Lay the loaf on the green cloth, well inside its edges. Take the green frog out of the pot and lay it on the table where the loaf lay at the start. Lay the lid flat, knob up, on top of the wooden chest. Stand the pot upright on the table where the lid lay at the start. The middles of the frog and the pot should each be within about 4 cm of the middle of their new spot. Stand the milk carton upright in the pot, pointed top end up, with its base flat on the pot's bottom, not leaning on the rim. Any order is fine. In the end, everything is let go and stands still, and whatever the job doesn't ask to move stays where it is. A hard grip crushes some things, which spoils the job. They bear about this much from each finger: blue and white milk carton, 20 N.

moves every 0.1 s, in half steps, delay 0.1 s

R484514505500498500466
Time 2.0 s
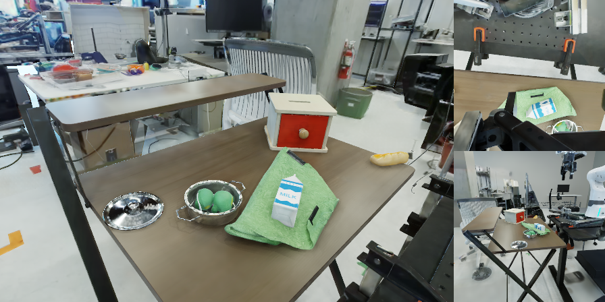C527 R577488316499600497437497423088e661406234

R468528512500494500466
R437556525500490500468
R409578533501484498478
R386598538499480497489
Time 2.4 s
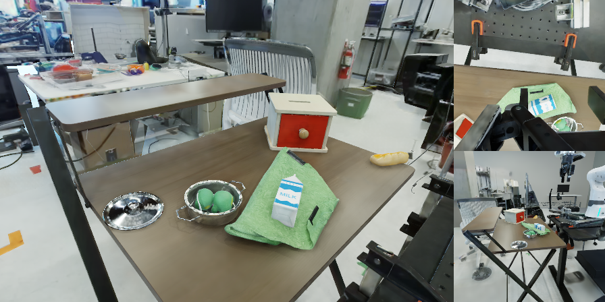C527 R571493319498600499439498421056e656403239

R374610543497478496500
R365612547496476495500
R358610552495476497500
R354610555495476497500
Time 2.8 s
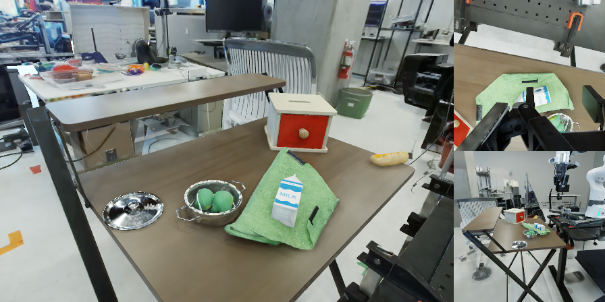C527 R555509325499600500447499415054e640396255

R353612557496476498500
R353612557497476496500
R352614559497474496500
R351614560499474497500
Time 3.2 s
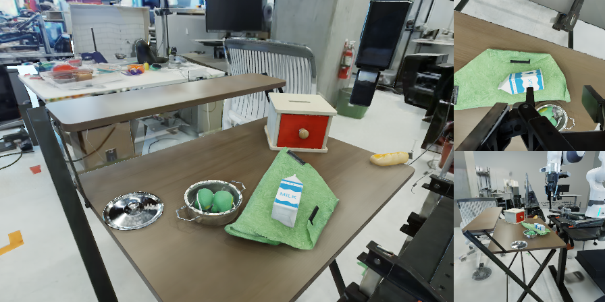C527 R536525331499600499456499410054e618396274

R352614563501474498500
R352616563501474498500
R355616562501476498500
R358616560501476498500
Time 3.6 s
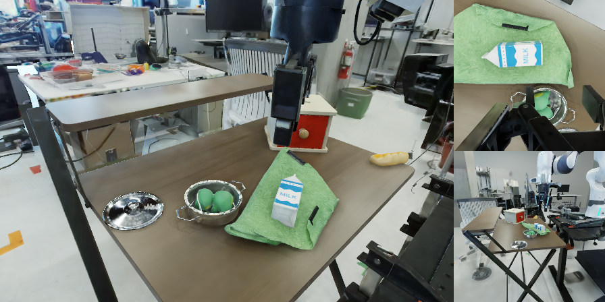C527 R518541338500600499466499406054e597405289

R364616558501478498500
R386608552503480499500
R404600543502484501500
R434580534502488501500
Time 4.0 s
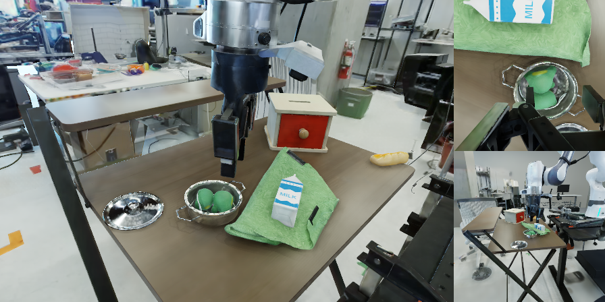C527 R503558344500600499474499403054e583418299

R454560525502490501500
R469532520503492499500
R477512517504494500500
R482498513504494500500
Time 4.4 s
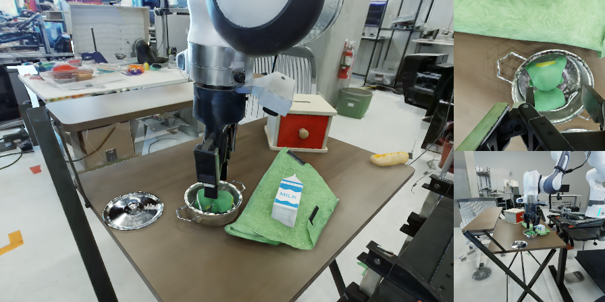C527 R499566346501600499476499403054e577425303

R486494513
R489494512
R490496510
R493498510
